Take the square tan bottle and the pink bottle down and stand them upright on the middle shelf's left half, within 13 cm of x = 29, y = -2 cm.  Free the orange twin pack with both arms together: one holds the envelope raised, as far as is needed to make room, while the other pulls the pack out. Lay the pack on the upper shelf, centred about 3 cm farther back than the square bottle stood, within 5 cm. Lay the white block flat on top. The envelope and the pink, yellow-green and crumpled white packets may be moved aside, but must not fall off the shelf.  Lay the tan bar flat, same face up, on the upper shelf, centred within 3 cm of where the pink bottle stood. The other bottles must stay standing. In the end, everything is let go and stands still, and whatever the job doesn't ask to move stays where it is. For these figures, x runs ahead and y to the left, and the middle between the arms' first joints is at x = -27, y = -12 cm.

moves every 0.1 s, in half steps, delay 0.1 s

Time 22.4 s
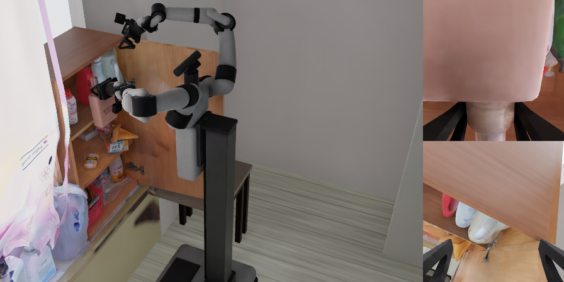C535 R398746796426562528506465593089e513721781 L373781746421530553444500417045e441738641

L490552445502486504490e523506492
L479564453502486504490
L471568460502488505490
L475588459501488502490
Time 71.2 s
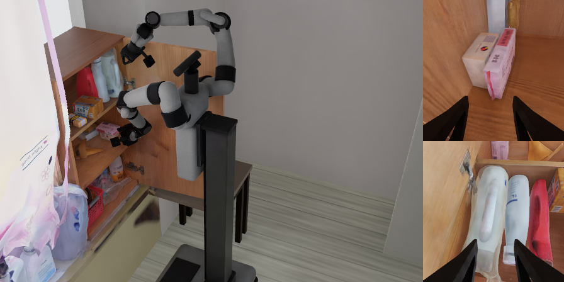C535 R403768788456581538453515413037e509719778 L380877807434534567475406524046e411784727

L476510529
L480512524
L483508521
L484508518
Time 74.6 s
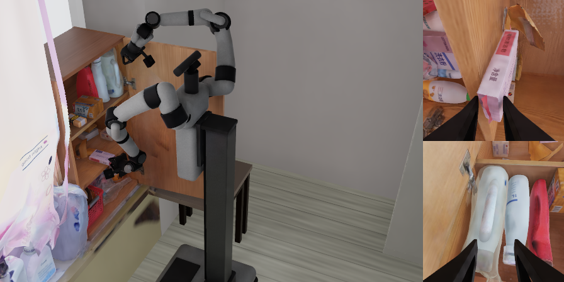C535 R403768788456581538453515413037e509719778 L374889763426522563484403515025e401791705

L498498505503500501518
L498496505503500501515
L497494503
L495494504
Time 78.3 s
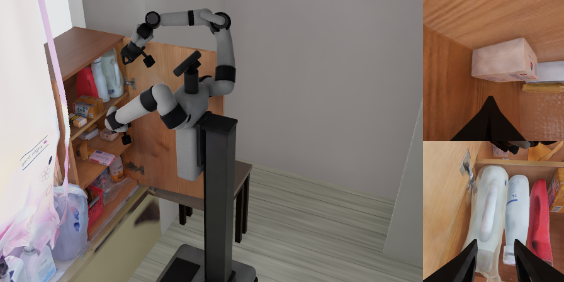C535 R403768788456581538453515413037e509719778 L372876818458565563417500445000e402796713

L474514549
L492514535
L503516516
L511516504499502498500
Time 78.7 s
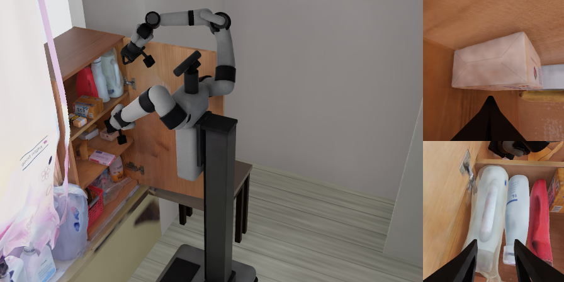C535 R403768788456581538453515413037e509719778 L367880824458565563417500444000e407799723

L505516498497500497500
L506518495
L508524490494500496500
L509526487494498496500
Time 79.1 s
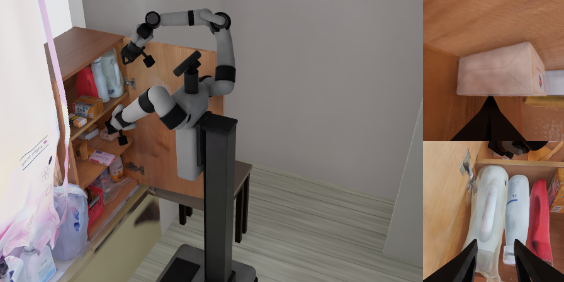C535 R403768788456581538453515413037e509719778 L367881824459566563416501445000e408800724

L513528485493498494500
L516532482490500493500
L519536478490500493500
L516536462489498494500
L512534449489496496500
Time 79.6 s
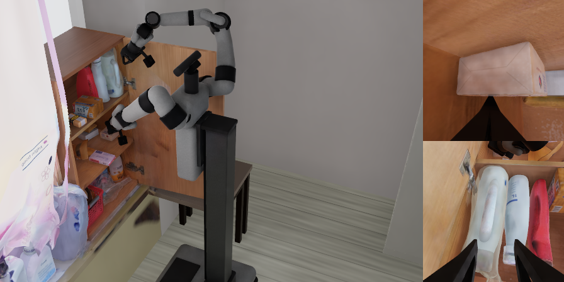C535 R403768788456581538453515413037e509719778 L368881824459566563417501445000e408800723

L504534437490496498500
L490536430488490499500
L481536425489482500500
L475538421490476502500
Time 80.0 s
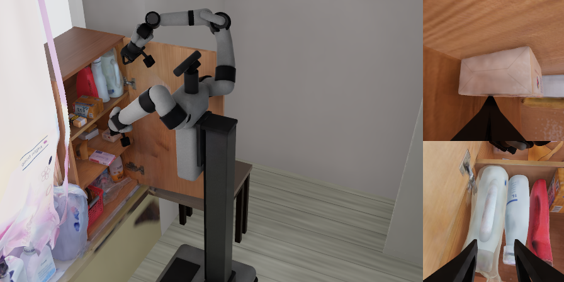C535 R403768788456581538453515413037e509719778 L371881819459567561418502443000e404800717

L476538432492482501500
L475540435491480500500
L473556416488474499500e492516464
L471550421491474500500
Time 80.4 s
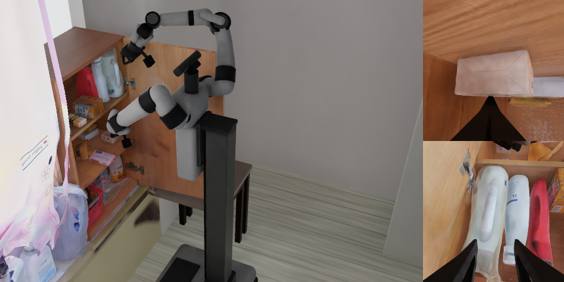C535 R403768788456581538453515413037e509719778 L370881814452566557425503434000e403800712

L478546437488482499500
L479546439488484499500
L479548435488482499500
L480548432488480499500
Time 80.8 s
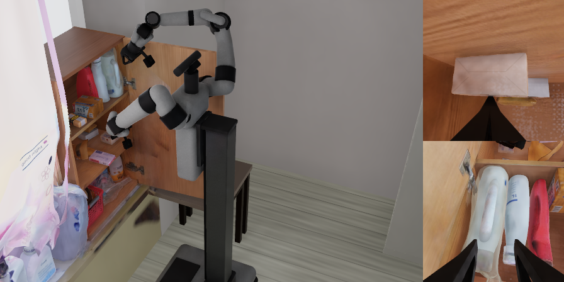C535 R403768788456581538453515413037e509719778 L369881812448566554430504428000e402801710

L480550432487480499500
L481550434488480499500
L484548435488484497500
L485548439486488498500
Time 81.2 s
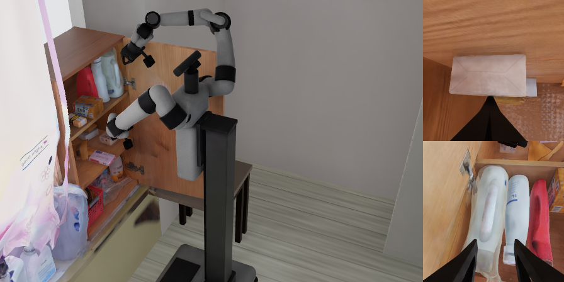C535 R403768788456581538453515413037e509719778 L368881810444565551436504424000e402802708

L485548443486490498500
L486548445486492498500
L486548445486492498500
L487548447486492498500
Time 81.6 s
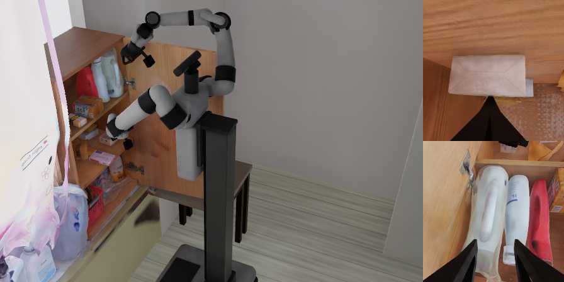C535 R403768788456581538453515413037e509719778 L368881809443565550437504423000e401802708

L487548447486492498500
L486548445486492498500
L487548447486492498500
L487548447486492498500
L487546447486492498500
L487546447486492498500
L487546447486494498500
L488532455486494498500
L491516465488494497500
L493502475488494499500
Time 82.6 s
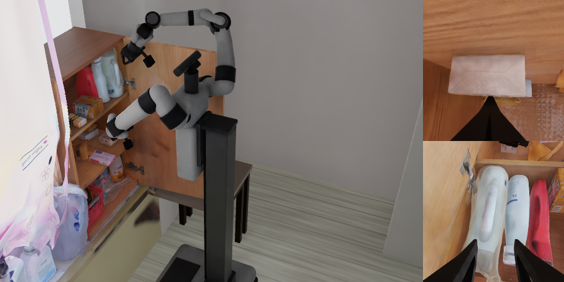C535 R403768788456581538453515413037e509719778 L368881808443567548438503422000e401801707

L495486489491496500500
L497472503494498501500
L497462512
L493470514502494505523
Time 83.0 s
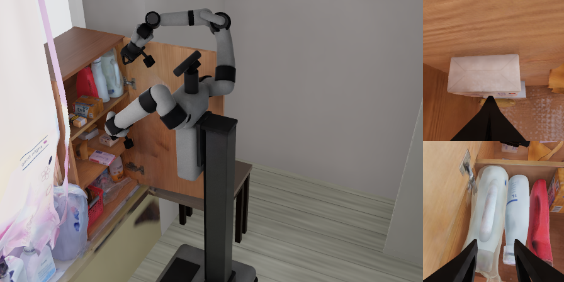C535 R403768788456581538453515413037e509719778 L369880806444570544439500421000e401799707

L491482513506490508523
L492494510506490508540
L498496514507490506525
L492498510505490506537
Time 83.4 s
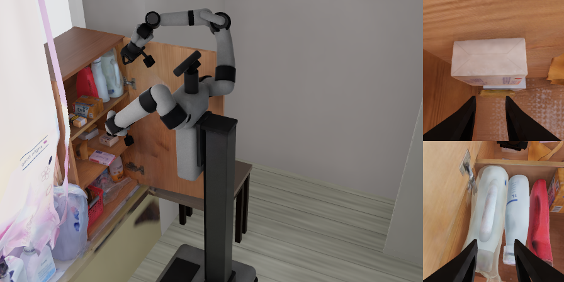C535 R403768788456581538453515413037e509719778 L368877808440567542442500418037e401799708

L491498509506488508525
L492496510506488508537
L496498511505490506525
L496498506504494505514
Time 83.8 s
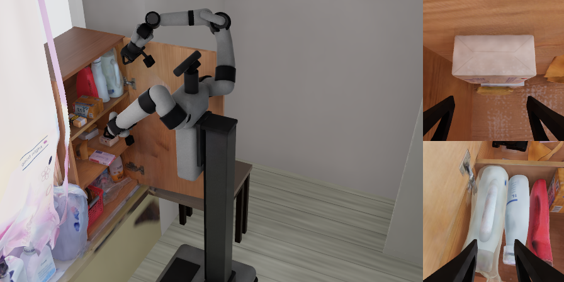C535 R403768788456581538453515413037e509719778 L367877810434564540448501414082e402802710

L496498502
L496498502
L496496502
L494496501
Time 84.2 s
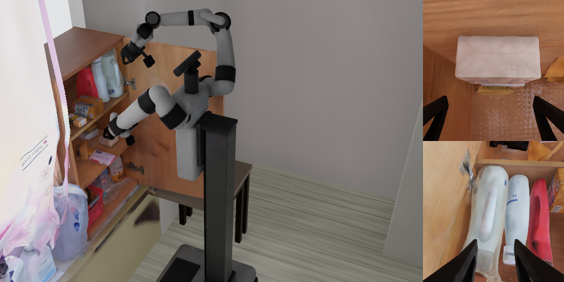C535 R403768788456581538453515413037e509719778 L367877810433563540449501414089e403803711

L496496502
hold
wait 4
L494508496
L489516494500498500500
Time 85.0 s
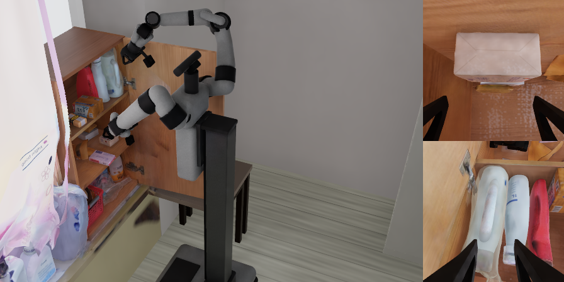C535 R403768788456581538453515413037e509719778 L366877810432562540450501413089e403803711

L491522495
L501522502
L507520506
L506520504
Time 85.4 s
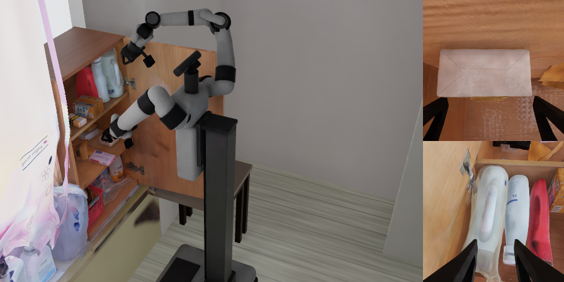C535 R403768788456581538453515413037e509719778 L365881809431562538451500413089e404805712

L503522503
L503522503
L504514505502502499467
L504504505502502499467
